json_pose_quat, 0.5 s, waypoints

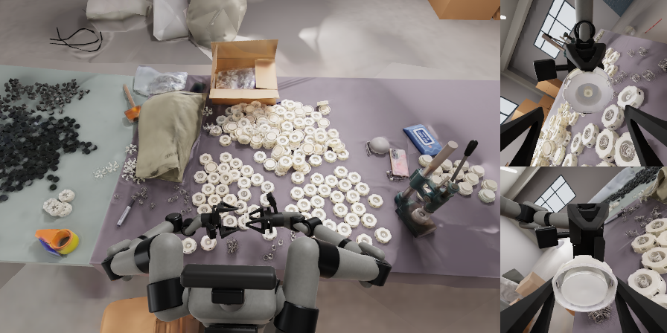R 328 -20 140, -7 100 0, 79 6 -61, 60. L 332 29 140, 7 -100 1, -60 -5 -80, 87. Camera -130 -44 1203, 56 2 -83, 4 -100 0
{"right": {"position": [0.328, -0.020, 0.140], "rotation": [0.644, -0.622, -0.337, -0.290], "gripper": 0.060}, "left": {"position": [0.332, 0.029, 0.140], "rotation": [0.201, 0.249, -0.659, 0.680], "gripper": 0.087}}

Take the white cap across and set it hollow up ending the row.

{"right": {"position": [0.328, -0.018, 0.139], "rotation": [0.646, -0.621, -0.340, -0.285], "gripper": 0.049}, "left": {"position": [0.332, 0.025, 0.141], "rotation": [0.202, 0.247, -0.659, 0.681], "gripper": 0.089}}
